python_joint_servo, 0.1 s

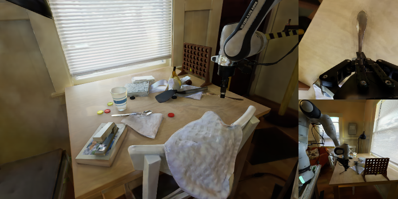R joints 11 15 -16 -147 8 160 -31, 436 -60 40, -2 -2 -100, -32 95 -1, 7. Camera 167 734 441, 64 -61 -47, -71 -70 -6
arm.servo_j([0.186, 0.259, -0.288, -2.566, 0.148, 2.797, -0.538])
arm.gripper.move(0.007)

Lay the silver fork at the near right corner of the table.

arm.servo_j([0.191, 0.195, -0.337, -2.656, 0.190, 2.840, -0.382])
arm.gripper.move(0.000)
